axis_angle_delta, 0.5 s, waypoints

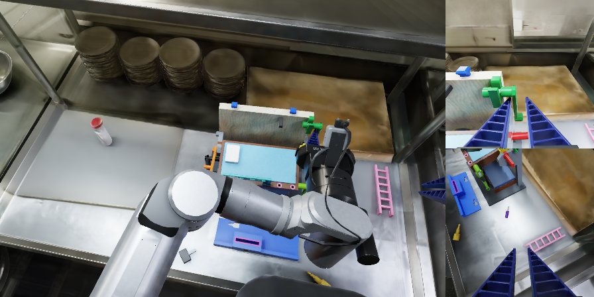R 446 -335 217, 26 56 -79, 91 -42 0, 20. L 540 -100 237, 97 5 -24, 5 -100 0, 24. Camera 95 54 851, 50 10 -86, 19 -98 0

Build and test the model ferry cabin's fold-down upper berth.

right position: 0.0 0.0 0.0; gripper: 2.1
left position: -1.6 -0.1 0.4; rotation: -0.24 0.22 -0.95 0.3; gripper: 2.7
